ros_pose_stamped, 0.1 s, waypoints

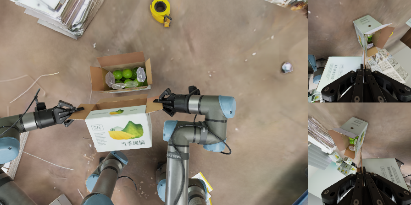R 484 -111 373, 0 82 -58, -86 -29 -41, 4. L 422 239 372, 29 -76 -58, 91 2 42, 3. Camera 484 -145 1108, -1 6 -100, 7 -100 -6
right_pose: {position: {x: 0.4841, y: -0.1112, z: 0.3729}, orientation: {x: -0.770, y: 0.441, z: 0.229, w: 0.399}}
right_gripper: {position: 0.0036}
left_pose: {position: {x: 0.4222, y: 0.2386, z: 0.3722}, orientation: {x: 0.682, y: 0.570, z: -0.151, w: 0.432}}
left_gripper: {position: 0.0031}

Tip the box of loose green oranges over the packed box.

right_pose: {position: {x: 0.4877, y: -0.1096, z: 0.3731}, orientation: {x: -0.765, y: 0.456, z: 0.251, w: 0.379}}
right_gripper: {position: 0.0000}
left_pose: {position: {x: 0.4255, y: 0.2392, z: 0.3730}, orientation: {x: 0.673, y: 0.584, z: -0.181, w: 0.415}}
left_gripper: {position: 0.0000}
